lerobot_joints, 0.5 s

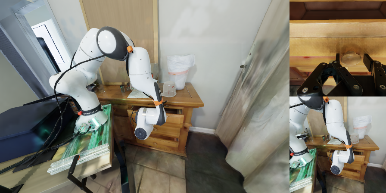R joints -25 51 -5 -128 96 118 2, 436 -44 -183, 49 69 -53, 82 -58 0, 57. Camera 232 -582 371, 24 86 -46, 94 -32 -10
{"j1.pos": -25.2, "j2.pos": 50.7, "j3.pos": -4.6, "j4.pos": -128.3, "j5.pos": 96.1, "j6.pos": 118.4, "j7.pos": 1.9, "grip.pos": 65}

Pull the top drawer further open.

{"j1.pos": -25.1, "j2.pos": 50.6, "j3.pos": -5.1, "j4.pos": -128.5, "j5.pos": 95.7, "j6.pos": 118.9, "j7.pos": 1.7, "grip.pos": 7}
